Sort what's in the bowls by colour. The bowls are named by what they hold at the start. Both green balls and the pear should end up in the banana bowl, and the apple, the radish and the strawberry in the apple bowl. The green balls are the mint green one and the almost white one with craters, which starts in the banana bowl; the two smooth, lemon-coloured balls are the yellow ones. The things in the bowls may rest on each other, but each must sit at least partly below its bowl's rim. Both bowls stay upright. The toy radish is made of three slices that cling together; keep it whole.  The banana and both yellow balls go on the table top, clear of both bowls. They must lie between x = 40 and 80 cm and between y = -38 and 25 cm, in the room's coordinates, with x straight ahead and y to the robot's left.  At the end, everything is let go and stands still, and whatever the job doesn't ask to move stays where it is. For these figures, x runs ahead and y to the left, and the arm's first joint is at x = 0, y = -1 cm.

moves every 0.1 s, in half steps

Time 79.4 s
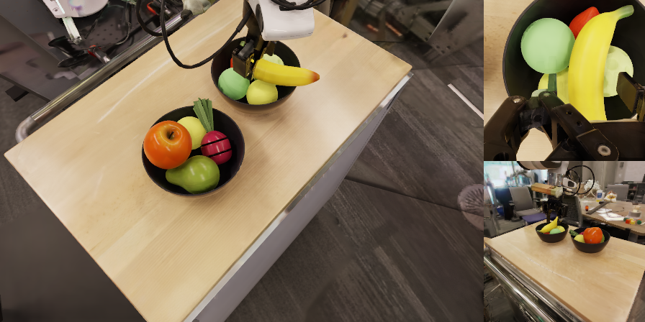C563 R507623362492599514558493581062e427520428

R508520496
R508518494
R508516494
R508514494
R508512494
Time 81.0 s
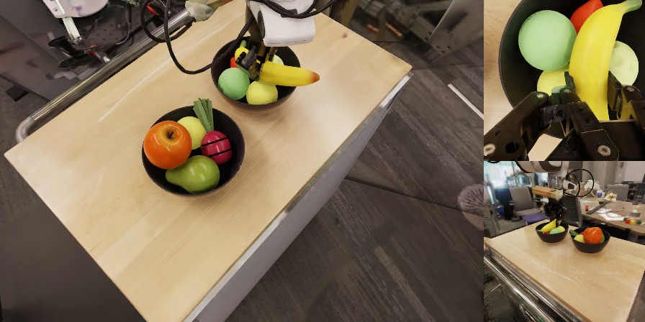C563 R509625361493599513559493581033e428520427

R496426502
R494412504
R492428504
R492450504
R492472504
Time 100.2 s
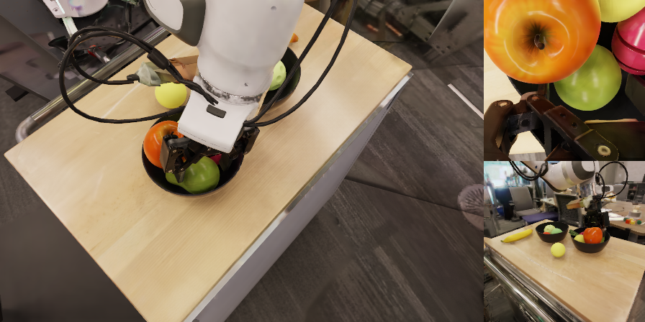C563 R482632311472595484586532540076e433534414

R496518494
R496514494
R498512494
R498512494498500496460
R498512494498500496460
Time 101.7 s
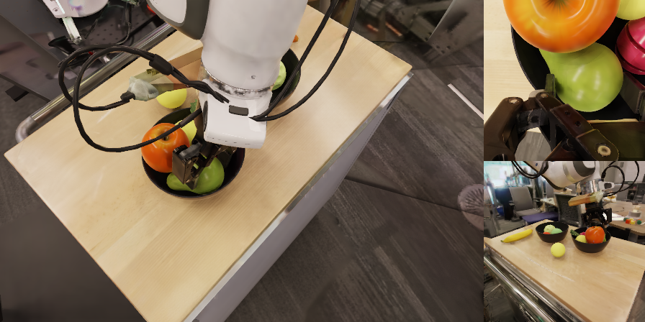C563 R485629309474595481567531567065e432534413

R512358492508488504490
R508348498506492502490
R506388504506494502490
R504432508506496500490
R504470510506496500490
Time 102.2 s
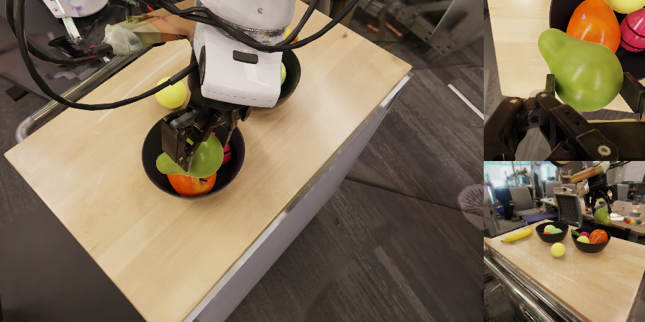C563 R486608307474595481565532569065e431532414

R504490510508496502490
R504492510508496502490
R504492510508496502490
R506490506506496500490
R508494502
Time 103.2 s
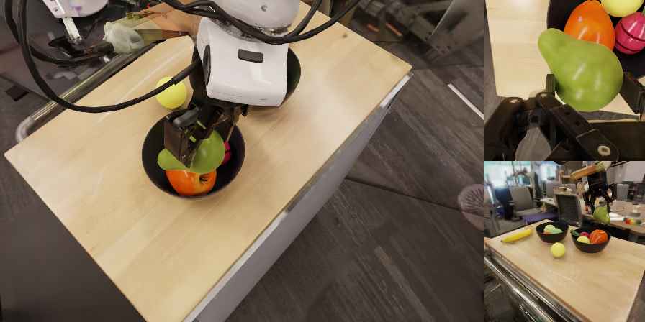C563 R487607308474595484563530572065e431533413

hold
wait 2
R509476522502494498490
R522454539506490496490
R535444563508484494490
R539438579510482492490
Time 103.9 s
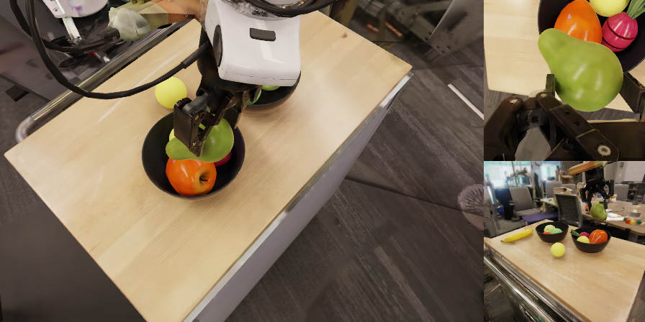C563 R491602312477596485560526576065e431532415

R541442586510480492490
R538452593510478492490
R534462595510478494490
R532466597512478494490
R532472599512476494490
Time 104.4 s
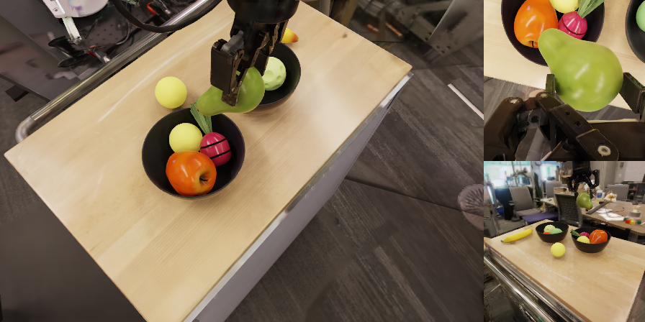C563 R501593326485598489550517585065e429526421

R532476599510476492490
R532480599510476492490
R532500597508476492490
R532518595508476490490
R532532589506478490490
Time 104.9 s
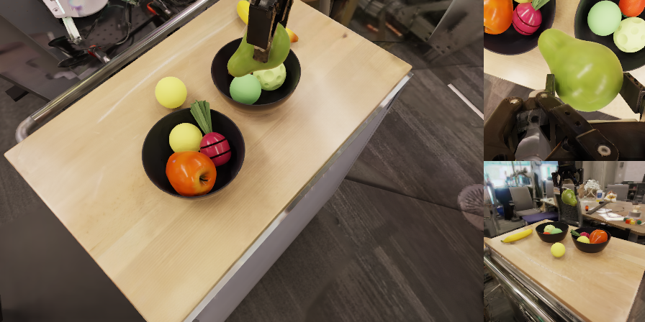C563 R511591342492600495537508592065e427521426

R523556573504482492490
R516574559502486492490
R510586550500488492490
R504594538498492494490
R497596530498494496490
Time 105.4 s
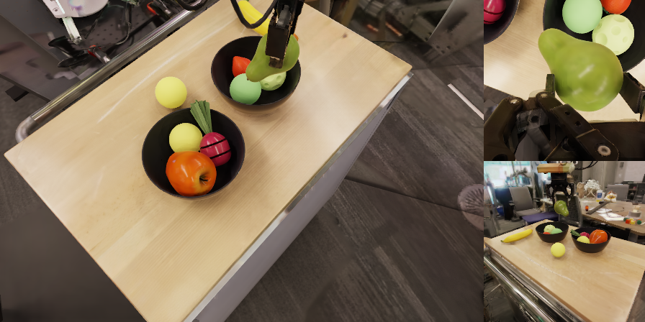C563 R516605351496600497530504595065e427519428

R493570522498496496490
R495562516
R496558510
R496554508
R498552506
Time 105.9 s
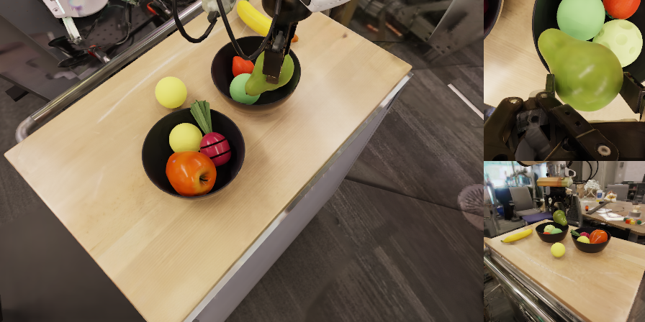C563 R515616353496600498529503596065e427520428

R498544506
R498536504
R498528504
R498524504
R498518502
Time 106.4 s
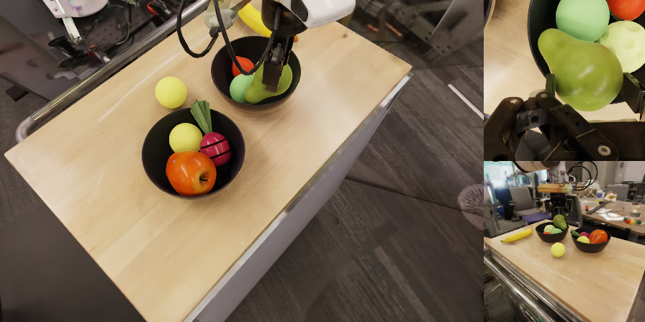C563 R515621353496600498528503596065e428521427

R498514502
R496510502496500498514
R496510502496500498514
R496508502496500498514
R496504504496500498508
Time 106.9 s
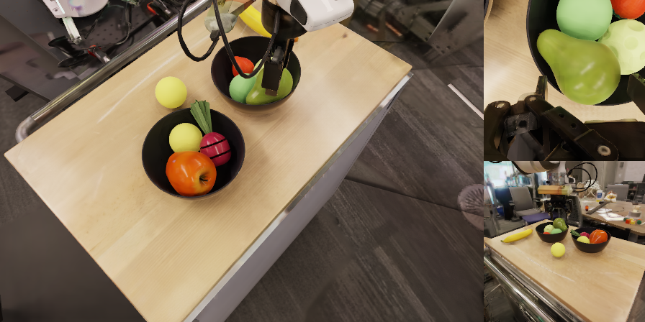C563 R516623353497600497528503596079e428521427

R494488504496500498508
R494470504498500500508
R490446504498500500506
R488430502
R463436485504506502500
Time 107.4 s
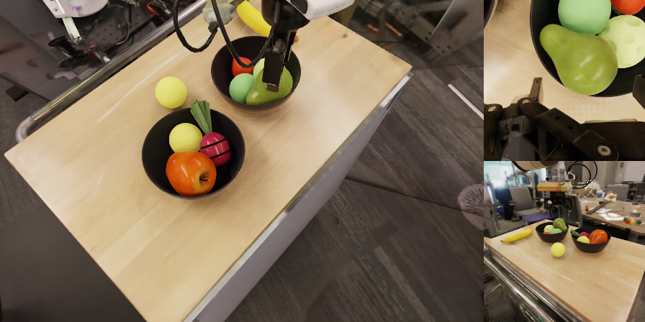C563 R516619353499600495528505596087e427519428

R441448468510512502500
R434464457512514502500
R428476447514514499500
R428482445516514499500
R428484445516516499500
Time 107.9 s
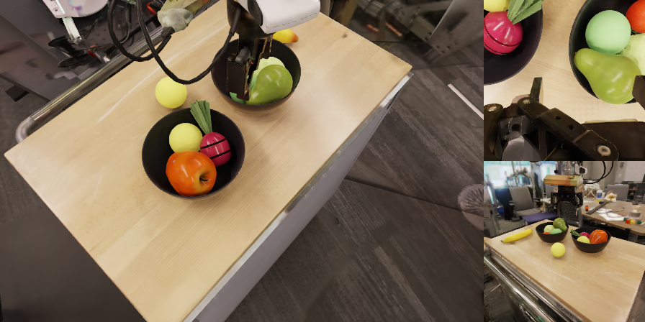C563 R503613343500600501537499593087e422518426

R450484462514510499500
R452484462514510501500
R450486458514512501500
R442486448516514501500
R456490458514510499500
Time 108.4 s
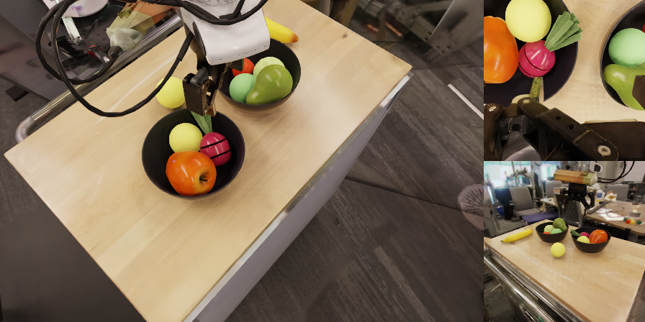C563 R493611336501600507545493589087e420518423

R456482454514510499500
R454476452514512499500
R448468446516514501500
R433448433518516501500
R423434423520518501500
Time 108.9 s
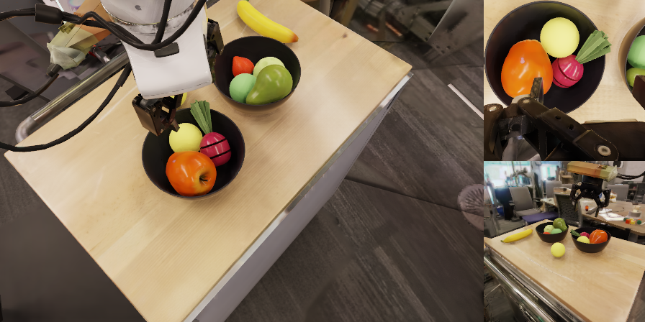C563 R480605326502599515554486583087e417521417

R425430421520518499500
R431432425518516499500
R460456448512510502500
R487478467508504502500
R505494486506500502500
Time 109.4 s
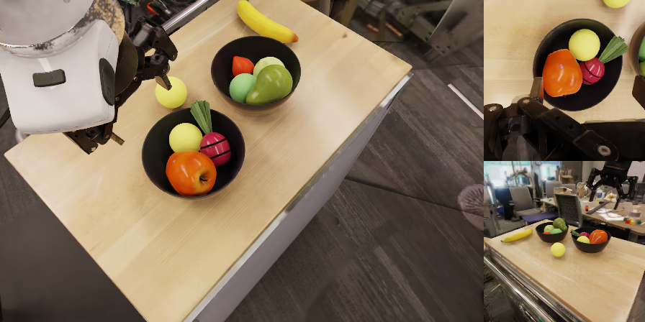C563 R469595315505598521560480577087e415527409

R510500496
R506500498
R504496500
R504494498
R504494498
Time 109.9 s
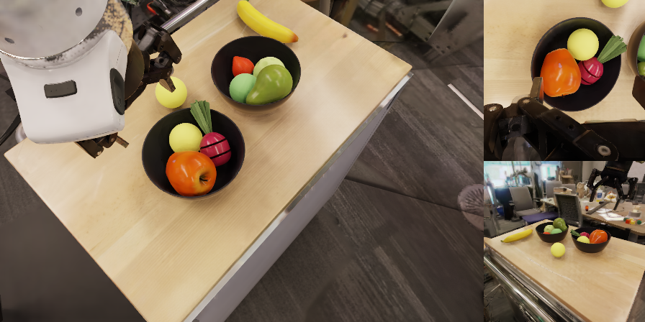C563 R470596315504597523560479577087e416530406

R502496498
hold
hold
hold
hold
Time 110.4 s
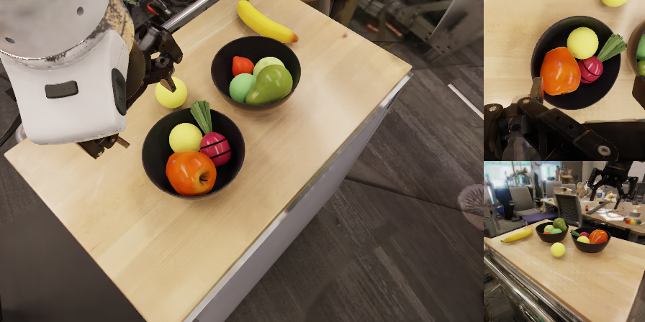C563 R470595315504597524560479577087e417531406

R499528514502504498470
R499556526506504494470
R497560526506504494472
R495572532506504492482
R494574538504504490491
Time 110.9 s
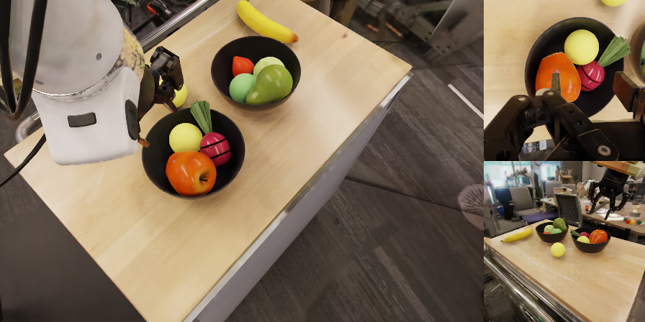C563 R471605317507596528561474575056e416531406

R492580544506504488500
R492584552506502488500
R490584554506500488500
R492562546502498490500
R494552542500498492500
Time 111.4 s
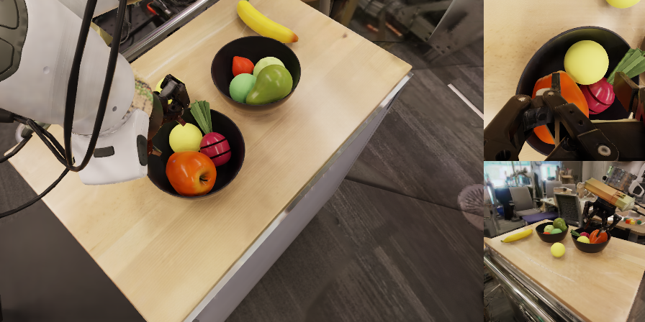C563 R471621323512594533562467571056e416529407

R496546540498498492500
R497540536498498494500
R497536534496496494500
R497528528496496494500
R497522524496496496500
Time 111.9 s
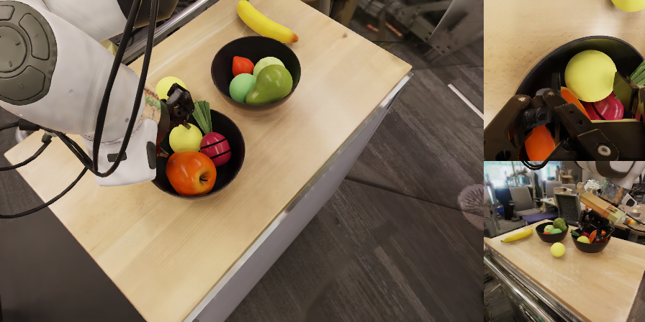C563 R472629326514593534562466570056e416529407

R497516522496496496500
R497512520496496496500
R497508518494496496513
R495506516494496496513
R495508518494496496510
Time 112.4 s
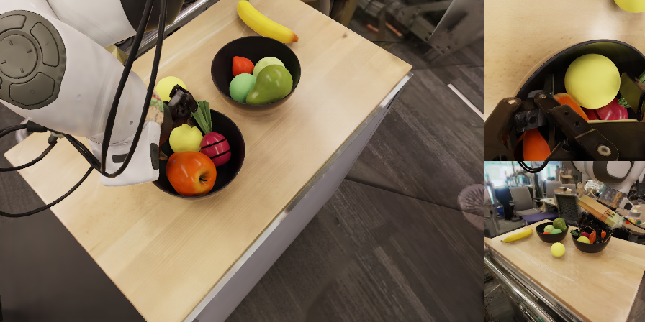C563 R472631327514593533563466570068e416529407

R497510518496496496500
R497510520496496496500
R499510518496494496500
R497512520496494496500
R499514520496494496500
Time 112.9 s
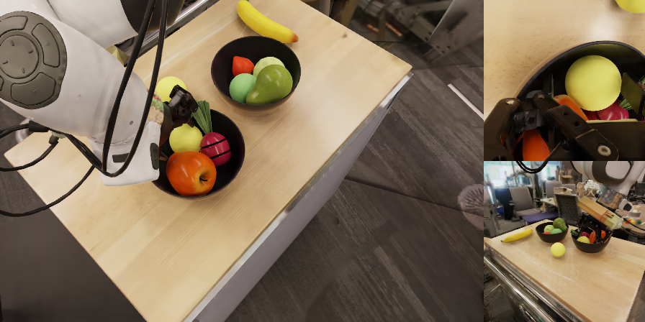C563 R472632328514593533562466570069e416529408

R499516520496496498500
R499518522496496498500
R499518522496496498500
R499518522496496498500
R499518522498494498460
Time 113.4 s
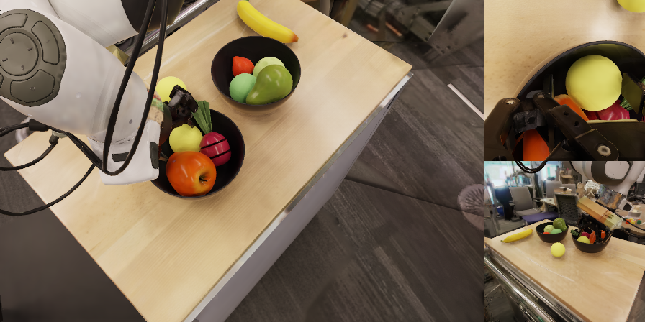C563 R472632327514594532563466570068e415528408

R499518522498494498460
R499518522498494498460
R497518520498496498460
R493498516498496498460
R489478514500498500460
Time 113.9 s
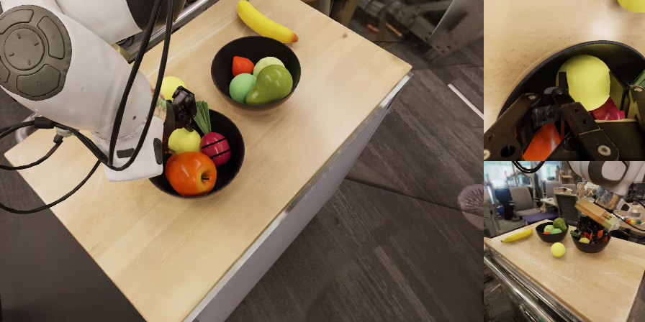C563 R473633329515594532561466572044e415527409

R491450514500498500460
R490428510500498500460
R490394510
R490370510
R490394506
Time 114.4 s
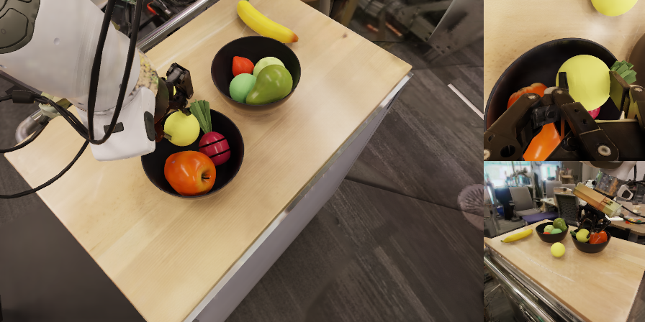C563 R473623330516594531559466573044e414523412

R488430502
R486466501504504506490
R486488501504504508490
R488494498504504508490
R490494498504504506490
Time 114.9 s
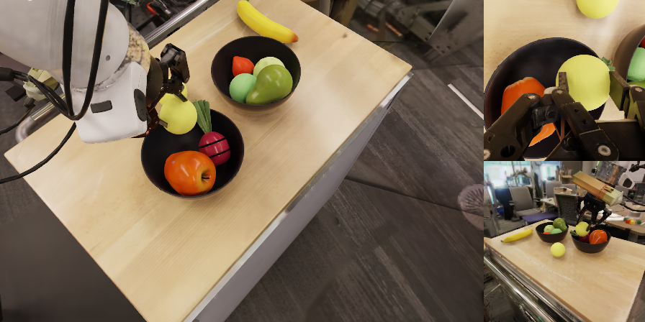C563 R473615331517594531559465573044e412521415

R490494494502502506490
R494494492
R496496492
R500500494
hold
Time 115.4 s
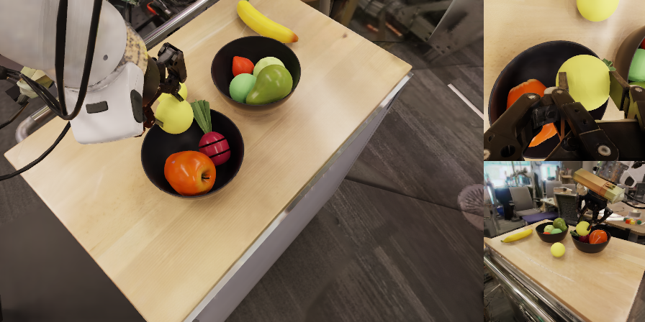C563 R472613330515594532561466572044e412521414

hold
hold
hold
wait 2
R499476524498504502490
R498452544494508506490
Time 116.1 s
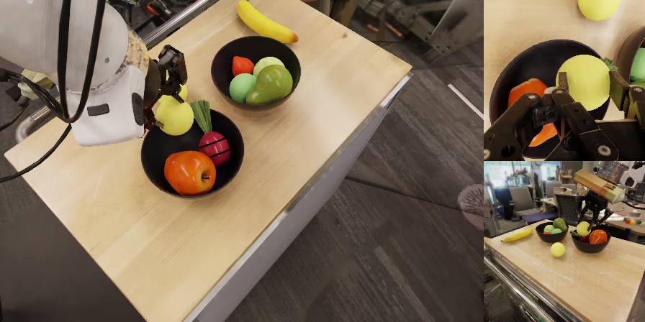C563 R472613330514594531562467571043e412521415

R497456574490512508490
R496468602486516511490
R493488618482518513490
R490502598484516509490
R486514599482516509490
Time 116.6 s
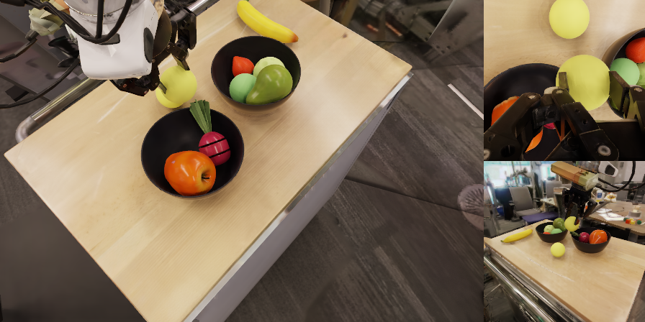C563 R473608343509596525570476568043e410512427

R482522599482518507490
R482528607480518509490
R484522591484514507490
R484522593482516505490
R484526593480518505490
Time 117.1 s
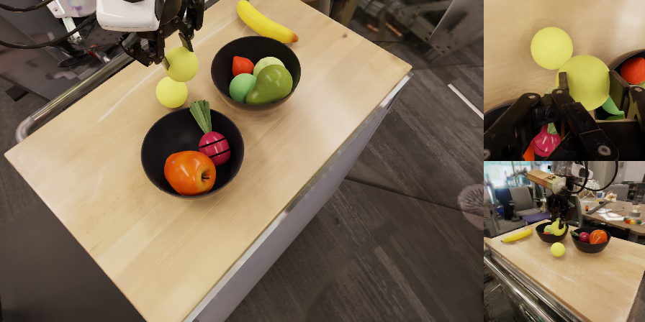C563 R473612356505598518576485563043e405506438

R482532601478518505490
R483526587482514505490
R483530587482514503490
R483536585482516503490
R483544587482516503490
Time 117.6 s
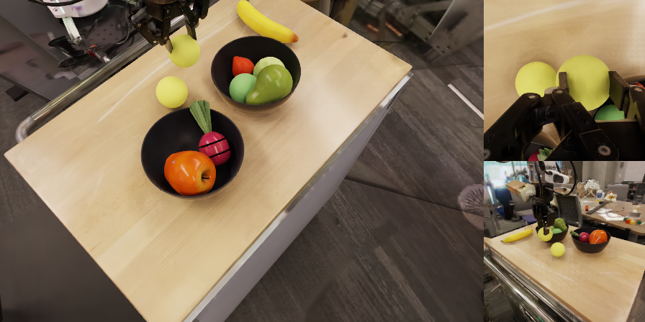C563 R473618370501600508582494556043e401503448

R483556581484514503490
R485566569486512501490
R484564547488508498490
R485560529492506498490
R487550517494504498490
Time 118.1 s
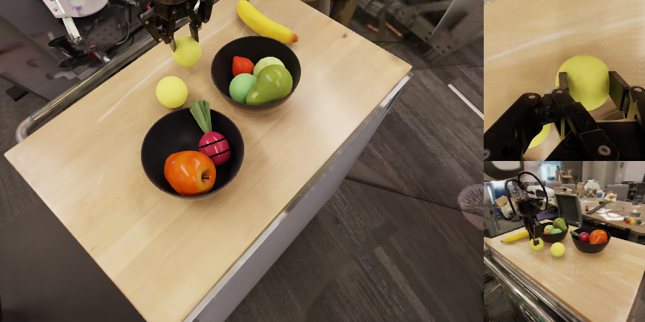C563 R471629380499600502586500551043e400502451

R490542508
R494530506
R496520506
R496514506496500496528
R496510506496500496528
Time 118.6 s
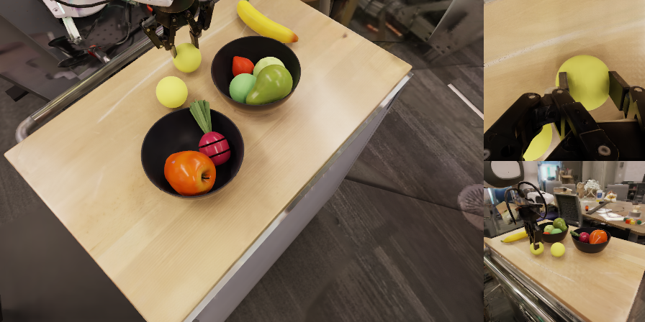C563 R471633380499600502586500550043e401503450

R494506506496500498528
R494502506498500498520
R496484504498500498528
R496468502500500500519
R502448500500500500516
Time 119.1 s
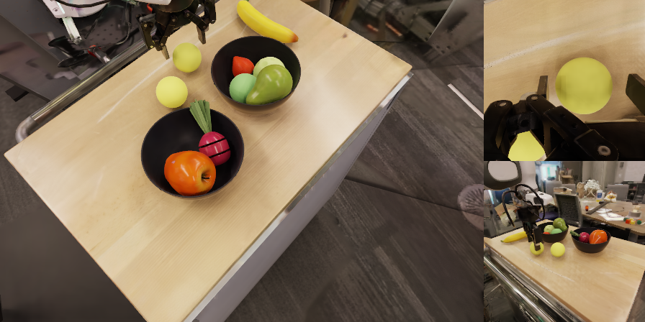C563 R471633381501600499586500550081e401502451

R504434500502498500510
R531422487504494500500
R557414474506490500500
R585410461508486500500
R600410452510482500500
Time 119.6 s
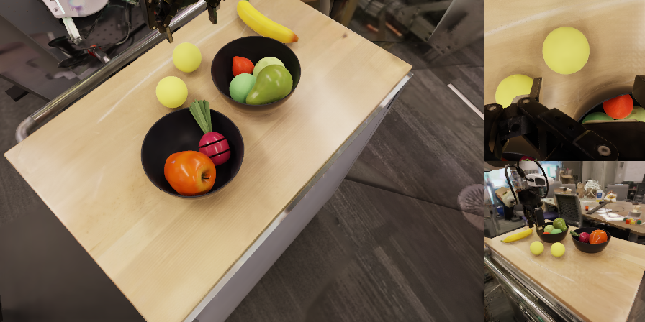C563 R478618377502600498585499553087e399502453

R610414446512480502500
R616420441514478501500
R612430444514480501500
R606438448514480499500
R577462465512484500500
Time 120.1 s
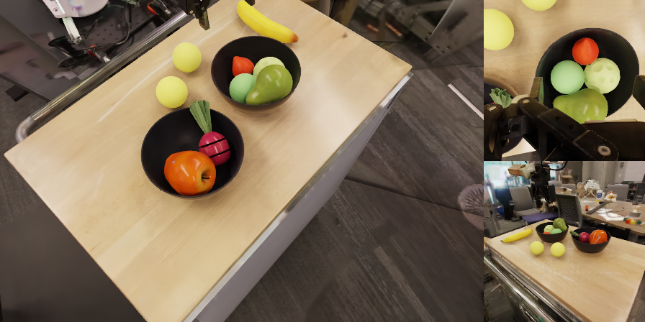C563 R494604369503600499580498560087e406504446

R549482480512488502500
R528498493512492502500
R516502499510494502500
R512500502510494500500
R510498504510494500500
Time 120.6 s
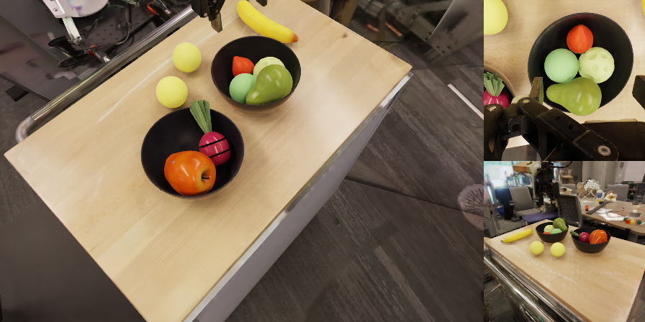C563 R500602366502600502578497562087e410506442

R510498502508494500500
R508500500506496500500
R504502498
hold
hold
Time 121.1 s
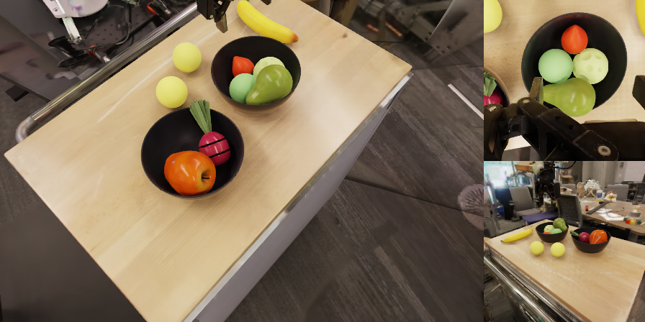C563 R501602366502600505577495564087e412507440

hold
R496498500
R498498502
R498498502
R498498502
R498498502
R498498502
R496526510498502498472
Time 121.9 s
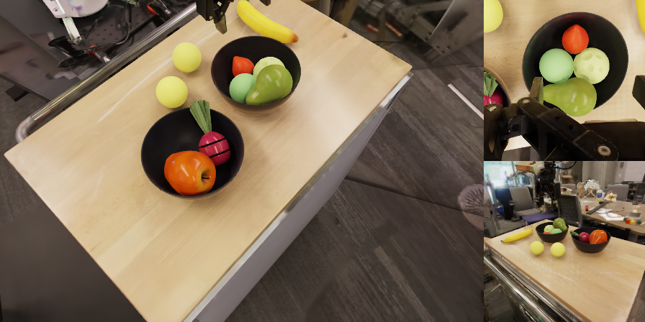C563 R501602366502600505577495564086e412507440

R495556516498502498472
R495560516498502498474
R497576518498502498484
R499586516496502496494
R501594516
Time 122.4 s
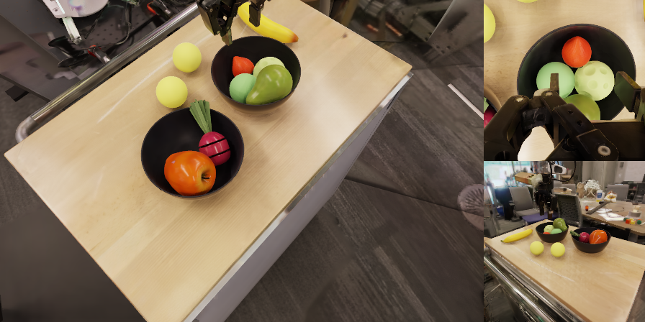C563 R500613369502600506576495564058e412508439

R501602516
R503606516
R504594512
R506584508
R506566504
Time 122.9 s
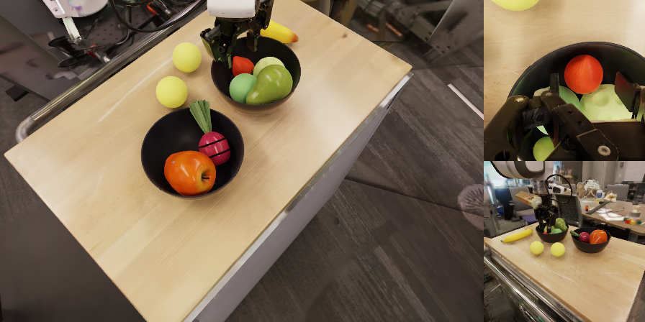C563 R499629371502600506576494564058e416510436

R508554502
R508542502
R508534502
R508528502
R506526502
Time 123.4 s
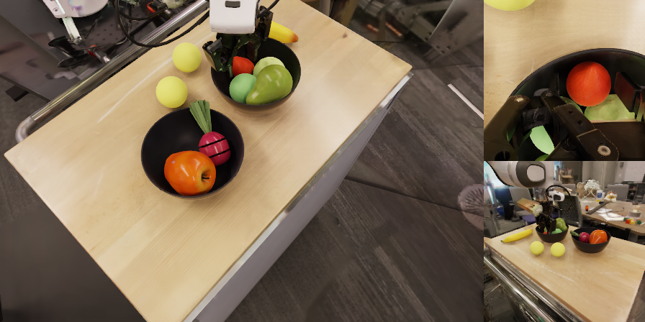C563 R499635372503600506576494564058e418512434

R506522502
R506518502
R506516502
R506514502
R504512502496502498460
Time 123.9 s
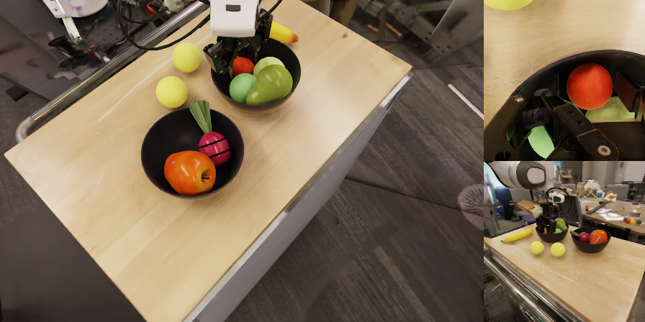C563 R500637372503600506576494564058e418512434

R504512502496502498460
R504512502496502498460
R504510502496502500460
R500492502498502500460
R498476502498502500460
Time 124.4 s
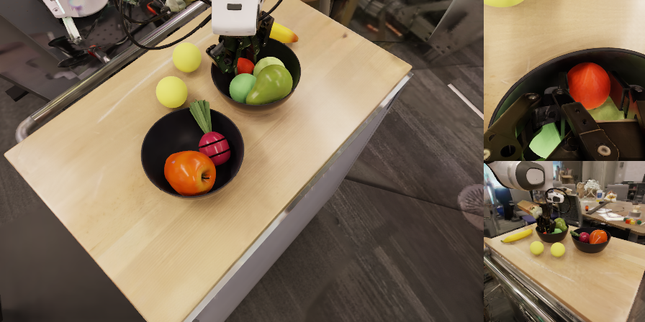C563 R501637372504600505577494564043e418512434

R496450502498502500460
R494424500
R492390500
R490364502
R490388502
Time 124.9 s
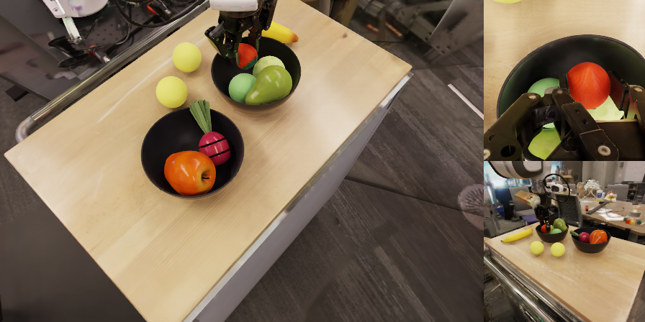C563 R501625371505600503577494564043e415509438

R490424504
R490462504
R490484504504500506490
R490490502504500506490
R492490502504500504490
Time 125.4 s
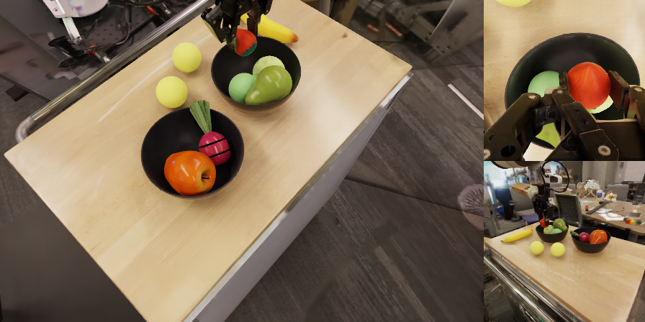C563 R500619372504600503577495564043e412507441

R496488498
R500488498
R500492500
R502496500
hold
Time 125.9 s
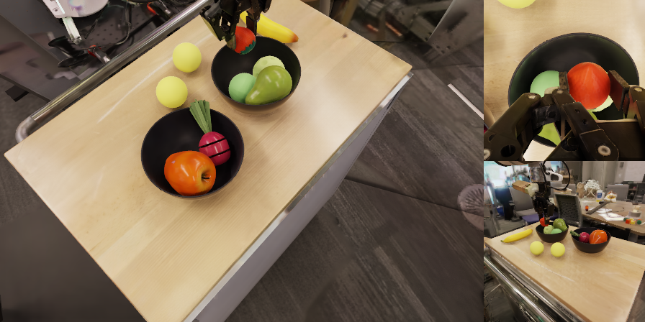C563 R500617372503600504577495564043e412507441

hold
hold
R500468500
R500434500
R489400484
R479382471502500498490
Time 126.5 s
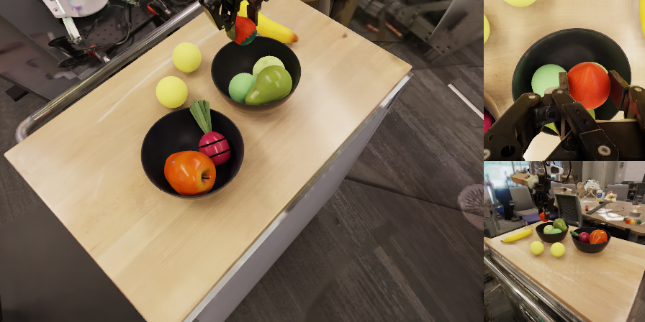C563 R500609371503600504577495563043e411507441

R462402449
R453432434504498496490
R447460424506496496490
R462484441504496496490
R466492439504496496490
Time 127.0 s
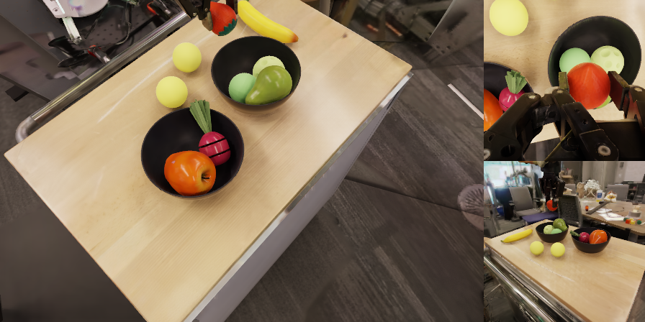C563 R491596360505600506578492562043e407506442

R467492435504496496490
R463490423506494496490
R471494437504496496490
R469494431504496496490
R467496427504496496490
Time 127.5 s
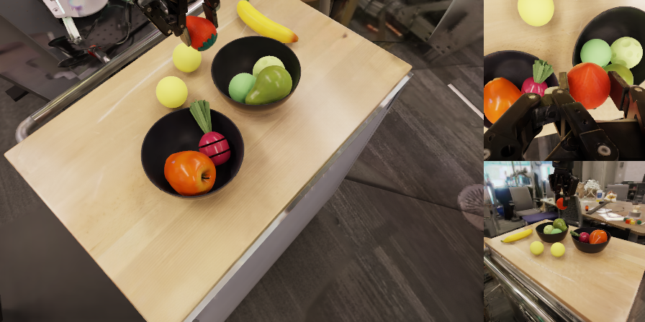C563 R484594349507599508577490562043e407507438

R461494417506494496490
R471496433504494498490
R469504429504496496490
R467510425504496496490
R461514415506496496490
